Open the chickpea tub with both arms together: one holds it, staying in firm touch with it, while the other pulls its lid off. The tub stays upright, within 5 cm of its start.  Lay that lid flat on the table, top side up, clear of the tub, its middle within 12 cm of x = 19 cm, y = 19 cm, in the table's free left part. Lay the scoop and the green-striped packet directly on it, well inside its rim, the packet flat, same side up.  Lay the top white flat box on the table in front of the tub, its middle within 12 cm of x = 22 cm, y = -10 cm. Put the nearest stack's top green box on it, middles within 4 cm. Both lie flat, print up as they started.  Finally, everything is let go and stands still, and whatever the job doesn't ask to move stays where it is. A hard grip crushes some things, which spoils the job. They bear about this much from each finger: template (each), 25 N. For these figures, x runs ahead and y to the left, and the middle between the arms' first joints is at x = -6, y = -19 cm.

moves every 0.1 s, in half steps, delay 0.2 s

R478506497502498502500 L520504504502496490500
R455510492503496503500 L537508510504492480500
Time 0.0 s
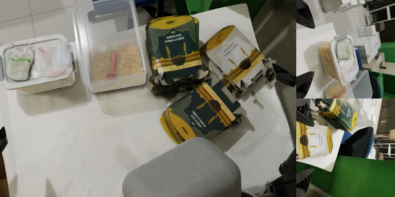C577 R598724340452556568580498559093e587720233 L383724288511557581599502485093e436716188

R421518487503492505493e480502452 L567512519507488469490
R400522482505490505493e479500440 L587514525509484459490
R385532474505486507490 L588514526511484459486
R377532475504486509493 L581512524510484463490e568512515
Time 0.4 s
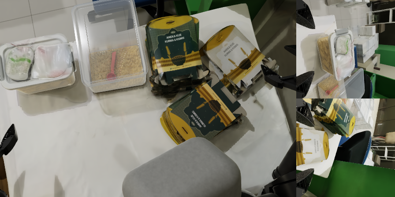C577 R587726339448552568579498562090e583720227 L392727290514552584599486493089e442719190

R375532472505488507491e513482423 L563508520509488469492e552506505
R374532470505486507493e516480430 L549510511505492477495
R374536468503484507490 L541510509503492478494
R373534472505486507493 L538510504502490480495
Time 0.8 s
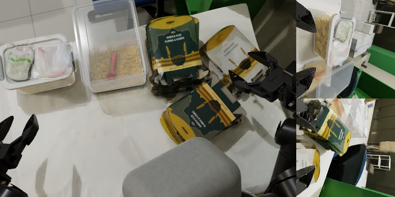C577 R562731335440546566574499568080e581719214 L407729295517542589592462500077e454721193

R373534474504486509491e503488466 L536510504502490482494e504486444
R374536470504486509494e505490477 L537516500502490480495
R375534470504486509491 L544518504503488476492
R372534469504486509493 L556522508503486470494
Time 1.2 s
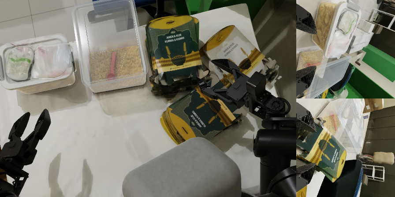C577 R537737331432539562567499574070e581716206 L416730298518536591585448504071e457719185

R384530476505488507492e507500506 L581530512505484458488
R395528477503488507494e519502515 L604534519509482449490e525456413
R424520481503490505495 L625546520507480440484e527456424
R443512487501494504500 L634544522508480438488
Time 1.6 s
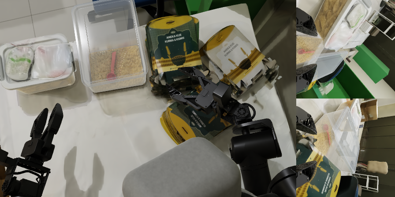C577 R513743326425533558561499579061e581716205 L428731302514526596569428509061e461714172

R474506496e529500517 L640540523510480439484
R490500498e547498519 L638536527510480439488e523488487
L626534522508484444486e512498501
R497498497 L613528519508488455491
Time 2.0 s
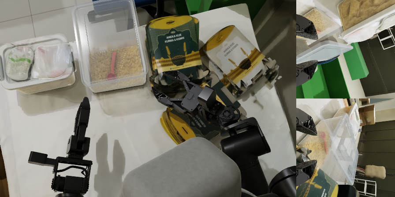C577 R504746325423531556559500581057e584716207 L452738307504513599531405511044e468708163

Re537496518 L579518515505490468492
Re548494523 L554510514505494477495e501510515
L525502508503498488500e492508508
L514502503
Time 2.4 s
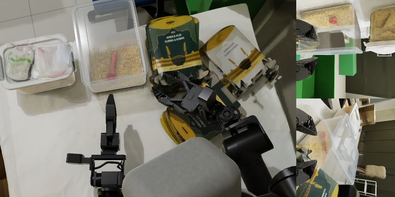C577 R504746324423531556559500581057e589716210 L470742311497507600501400507033e471709164

hold
hold
hold
hold
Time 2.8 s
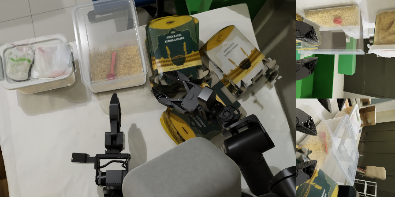C577 R504745324423531555558500581057e591715211 L472743311498507600498400507031e471709165

hold
hold
hold
hold
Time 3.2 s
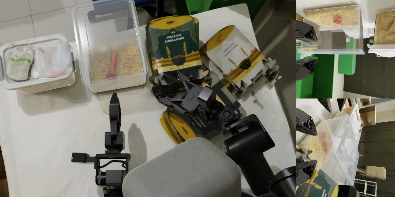C577 R504746324423531555558500581057e592716212 L472743312497507600498400507031e471710166

R484508517500496500500 L506498520502492500500
R470514534500494500500 L512496538502484500500
R463516537e502514564 L518498547500488498500e493528548
R460516532e505510559 L514500548500492500500e487528550
R462518524 L503500544502494502500
R463514520 L503500540502494500500
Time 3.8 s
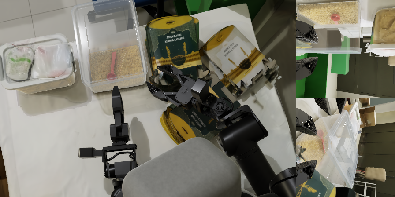C577 R498748330422531554557500582057e591718220 L473743319488507599497400507031e471713172

R479506512500498500489 L499502522500496500469
R493502505500498500489e507500514 L505500507500500500469e492506510
R500502502500500500492e512498509 L502502500500500500479
L502500500500500500489
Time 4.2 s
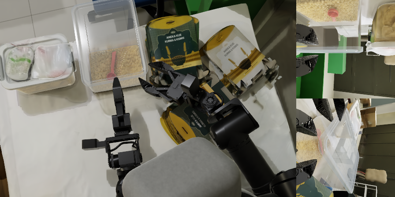C577 R493750333421531553555500583052e589719226 L473743325484506599498400506017e470717179

R502504502 L502500500500500500489
R503502503 L502500500500500500489
R503502503
R502502502500500500487
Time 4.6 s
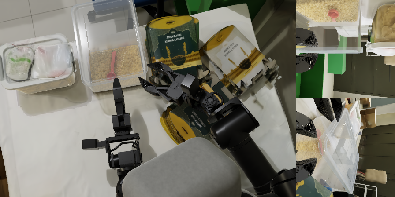C577 R492750333421531552555500583047e591719227 L473743325484506599498400506012e470717179

R502502500500500500487
R503502503500502500490
R505502505500502500495
R505502505
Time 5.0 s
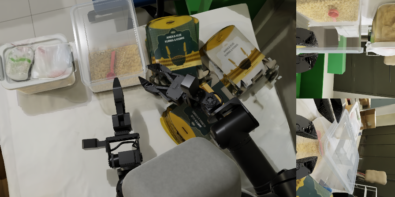C577 R492750333420530552555501584039e591719227 L473743325484506599498400506012e470717179

R505502505
R505502505
R505502505500502498506
R505502505
R505502505
R505502505
R505502505
R505502505
R505500505
R505500505
R505502505
R505502505
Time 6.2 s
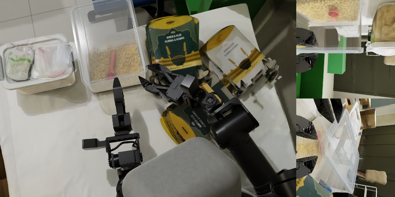C577 R492750333420531552555501584038e591719227 L473743325484506599498400506012e470717179

R505500505
R505500505
R505502505
R505502505500502500505 L500496500
R505500505 L500492500
R505502505500502500504 L500490500e466506505
R505502505e521494515 L500486500e457508509
R505500503502502498504e527494518 L500482502
